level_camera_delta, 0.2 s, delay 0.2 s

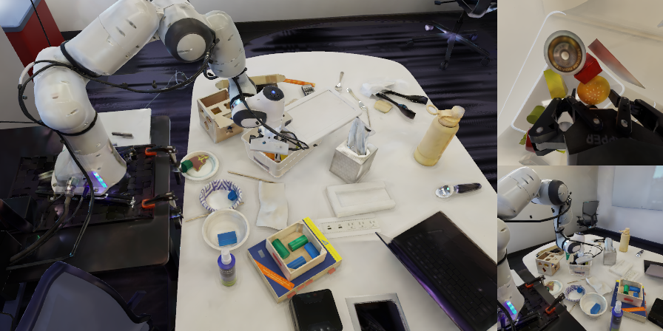R 72 1080 929, -2 100 7, -99 -3 14, 76. Camera 1087, 0 78 63, 100 0 0

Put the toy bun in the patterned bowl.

R497500498500500500460
